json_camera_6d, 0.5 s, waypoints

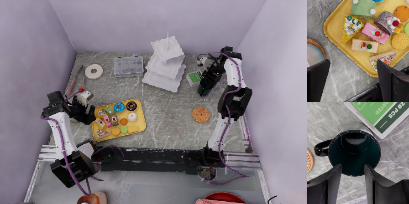R 338 -121 1035, -34 24 91, 50 -77 39, 40. L -339 65 903, 37 -9 92, 84 45 -30, 76. Camera 972, 1 -46 -89
{"right": {"position": [0.338, -0.121, 1.035], "rotation": [-0.795, -0.591, -0.138, 0.504, -0.769, 0.392], "gripper": 0.040}, "left": {"position": [-0.339, 0.065, 0.903], "rotation": [0.389, -0.890, -0.239, 0.843, 0.448, -0.296], "gripper": 0.076}}

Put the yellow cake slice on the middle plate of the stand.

{"right": {"position": [0.347, -0.158, 1.047], "rotation": [-0.687, -0.697, -0.204, 0.601, -0.703, 0.380], "gripper": 0.039}, "left": {"position": [-0.320, 0.092, 0.930], "rotation": [0.432, -0.799, -0.418, 0.776, 0.566, -0.280], "gripper": 0.077}}
